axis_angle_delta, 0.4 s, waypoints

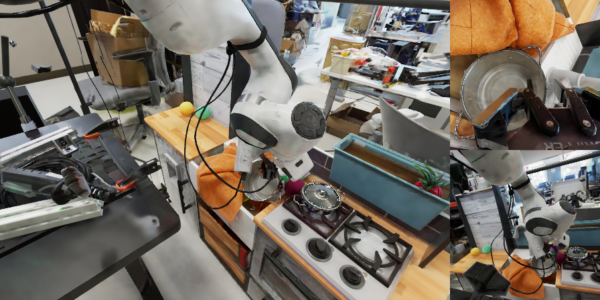R 676 -185 169, 32 53 -79, 59 54 60, 40. Camera 238 -545 633, 50 63 -60, 79 -62 1

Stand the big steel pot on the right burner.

position: 0.3 -0.1 -0.3; rotation: -0.85 0.20 -0.49 1.4; gripper: 4.0
